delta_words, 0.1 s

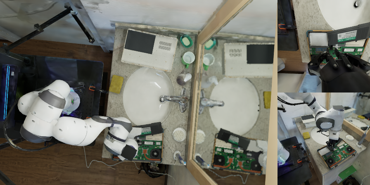R -48 1427 -229, 0 100 1, 100 0 -5, 31. Camera 1512, 0 100 5, 100 0 0

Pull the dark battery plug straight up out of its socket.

R right 6 down 8 near 15 tipnear 1 open 1
